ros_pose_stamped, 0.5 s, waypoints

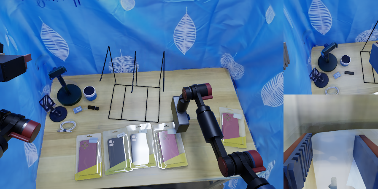R 482 -167 25, 0 0 -100, -99 -15 0, 34. L 465 373 516, 79 0 -61, 0 -100 0, 70. Camera 62 -16 1005, 51 2 -86, 4 -100 0
right_pose: {position: {x: 0.4817, y: -0.1667, z: 0.0249}, orientation: {x: -0.759, y: 0.651, z: 0.000, w: 0.001}}
right_gripper: {position: 0.0336}
left_pose: {position: {x: 0.4653, y: 0.3730, z: 0.5163}, orientation: {x: -0.898, y: 0.002, z: -0.441, w: 0.001}}
left_gripper: {position: 0.0700}

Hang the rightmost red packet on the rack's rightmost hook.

right_pose: {position: {x: 0.4817, y: -0.1674, z: 0.0241}, orientation: {x: -0.760, y: 0.650, z: 0.000, w: 0.002}}
right_gripper: {position: 0.0458}
